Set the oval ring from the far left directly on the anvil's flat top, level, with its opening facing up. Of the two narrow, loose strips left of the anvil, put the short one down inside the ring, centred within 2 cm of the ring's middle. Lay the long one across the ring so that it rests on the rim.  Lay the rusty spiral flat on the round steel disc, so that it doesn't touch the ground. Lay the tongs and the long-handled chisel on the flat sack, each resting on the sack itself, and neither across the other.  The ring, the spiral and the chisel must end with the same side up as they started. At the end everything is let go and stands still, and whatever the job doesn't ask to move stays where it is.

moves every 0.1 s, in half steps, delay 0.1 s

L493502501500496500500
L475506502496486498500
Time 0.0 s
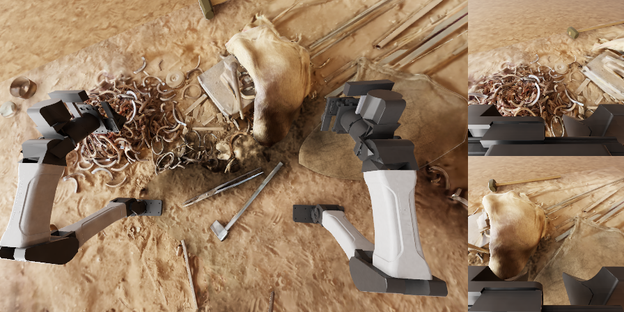C579 R565649305501569573600499499074 L376649312503568573600500495074

L446516503494470498500
L410526503490450493500
L374540499485430494500
L347554492482414492500
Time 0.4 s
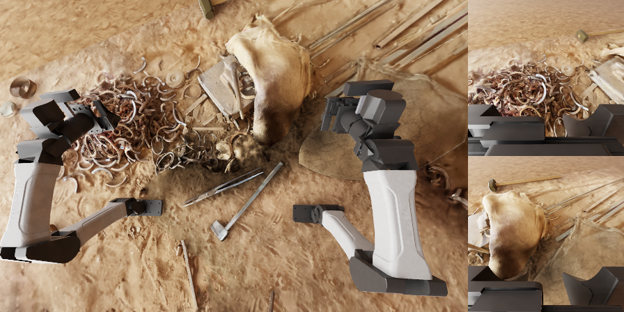C579 R565649305501569573600499499074 L367649313494568573599498510074

L326566476478400491500
L309570454479388489500
L299572426481376490500
L294572396482368490500
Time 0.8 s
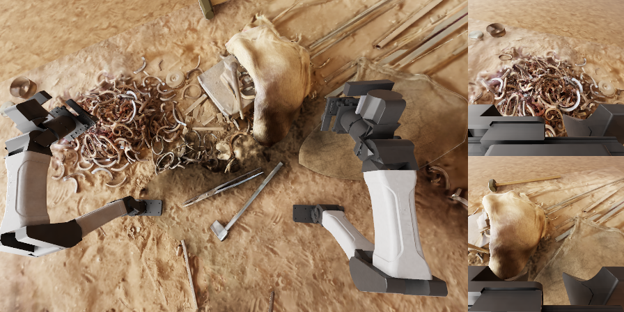C579 R565649305501569573600499499074 L339656310464573557581495558074

L298574367483364493500
L308574338483360495500
L325574313484358497500
L347570292483360499500
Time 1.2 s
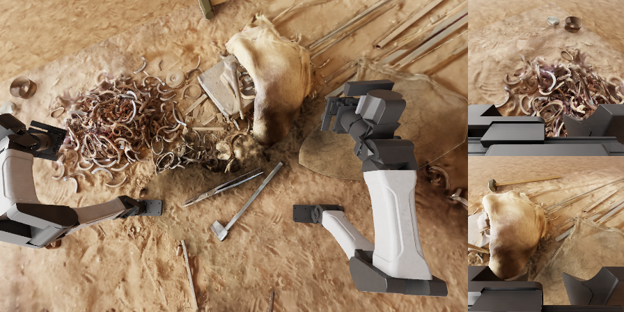C579 R565649305501569573600499499074 L304664290438577517523496597074

L374566275483364504500
L401562267482370507500
L430556266479376509500
L454552274478386510500
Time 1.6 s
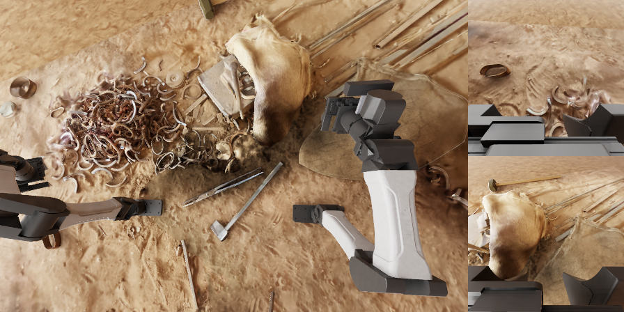C579 R565649305501569573600499499074 L281673255441574469453500588074

L477546288476396510500
L497540306477408508500
L511534331478422506500
L521530359479436504500
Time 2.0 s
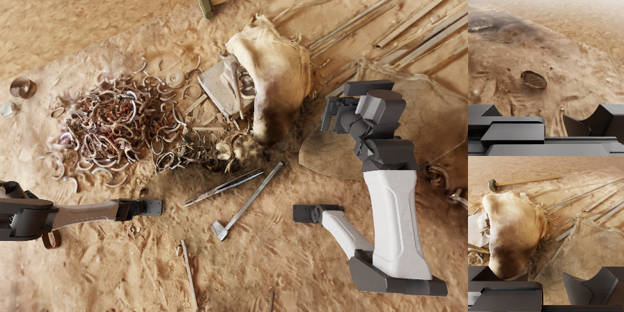C579 R565649305501569573600499499074 L275678222462567436414500551074

L524526393480452500500
L523524430484468496500
L521520461488482493500
L517518481491490490500
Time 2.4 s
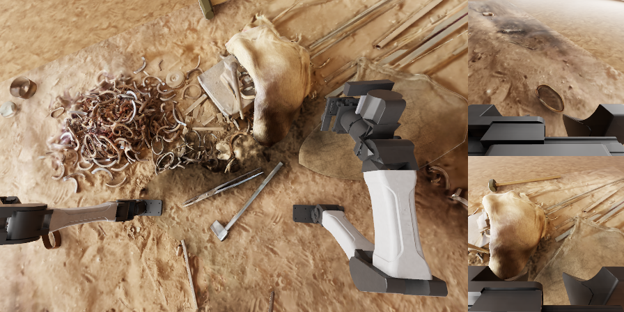C579 R565649305501569573600499499074 L276679206476561425404497528074

L516520487492494488500
L517520490493496486500
L519522491493496486500
L518524493493496486500
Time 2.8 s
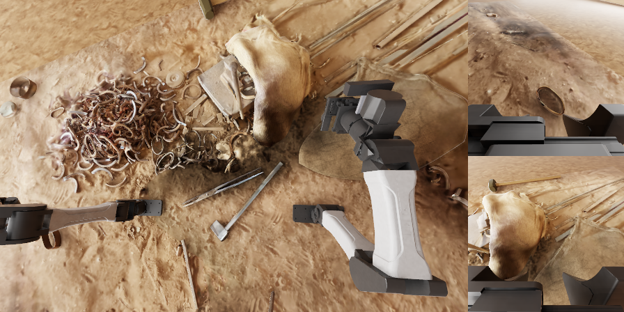C579 R565649305501569573600499499074 L275679205477560424404496526074

L516520494495498487500
L513512495497498492500
L505502498
hold
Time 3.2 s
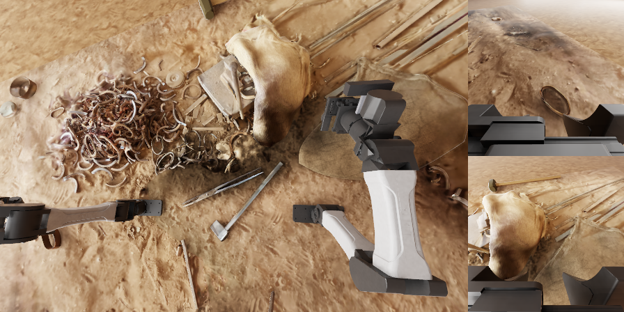C579 R565649305501569573600499499074 L277681204481560422403502525074

hold
hold
hold
L499500487500500500494
L498500473500500500494
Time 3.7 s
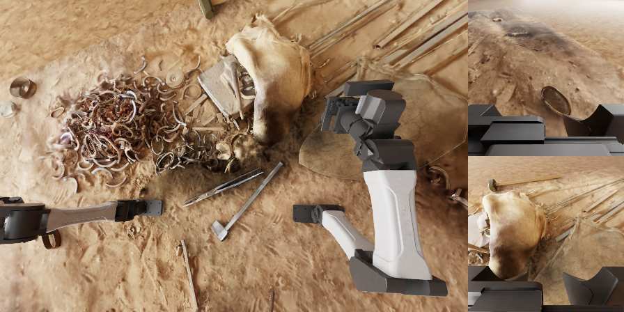C579 R565649305501569573600499499074 L278681204482559422403503524072

L495500456500500500487
L493500440499498502493
L490502435499500502482
L490504437501502503495
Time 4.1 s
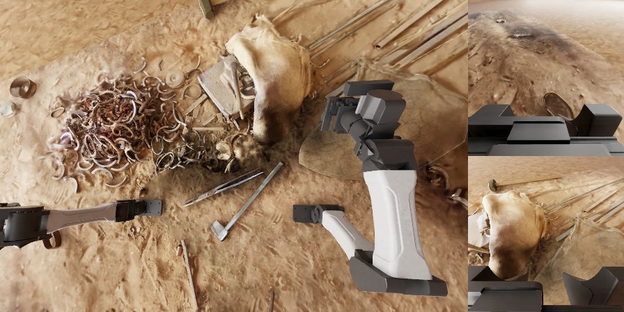C579 R565649305501569573600499499074 L278681196485559420402503521051

L490510448502504501486
L492518457502506501500
L491528475504508500492
L493538486504508500500
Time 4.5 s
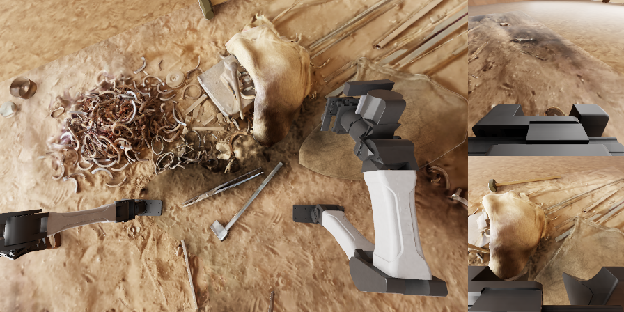C579 R565649305501569573600499499074 L277680186487557419402502518035

L493544495505508498500
L496550500507508499500
L497554501508508497500
L498552504507508499500
